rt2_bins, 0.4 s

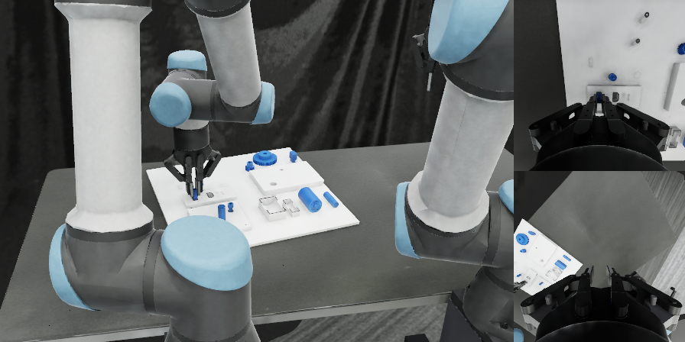R 322 -246 307, -1 0 -100, -67 -74 1, 26. L 477 223 43, 0 0 -100, 14 -99 0, 9. Camera -603 313 661, 86 -19 -47, -21 -98 0

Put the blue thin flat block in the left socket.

0 128 128 128 128 128 128 177 127 128 125 128 128 128 248
